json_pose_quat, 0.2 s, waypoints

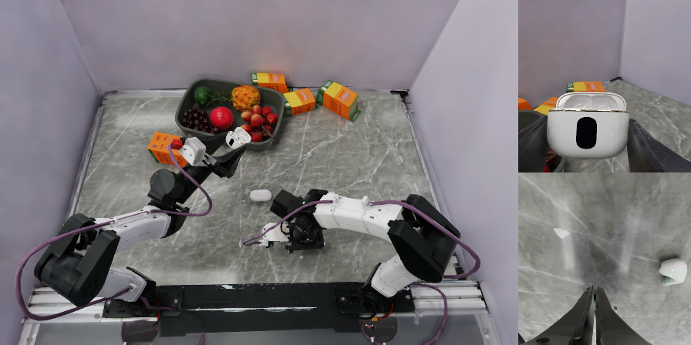R 143 -150 29, -2 1 -100, 100 7 -2, 4. L 320 62 286, 62 -68 39, -74 -67 2, 54. Camera -191 15 961, 53 -2 -85, -2 -100 1
{"right": {"position": [0.143, -0.150, 0.029], "rotation": [0.012, -0.681, -0.732, 0.004], "gripper": 0.004}, "left": {"position": [0.320, 0.062, 0.286], "rotation": [0.344, 0.509, -0.215, 0.759], "gripper": 0.054}}

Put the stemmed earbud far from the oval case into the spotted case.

{"right": {"position": [0.145, -0.143, 0.025], "rotation": [0.025, -0.647, -0.762, -0.014], "gripper": 0.000}, "left": {"rotation": [0.344, 0.508, -0.215, 0.760], "gripper": 0.013}}
